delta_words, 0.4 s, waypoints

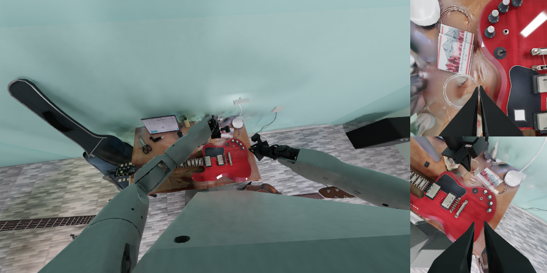R 295 680 209, -34 85 40, 77 1 64, 18. L 111 822 351, 34 94 -1, 7 -3 -100, 4. Base. Head 0 66. Camera 919, 1 92 39, 100 -1 0

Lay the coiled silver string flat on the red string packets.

R tipaway 0 close 1 L right 63 down 36 away 38 tipaway 1 close 4 B500500500
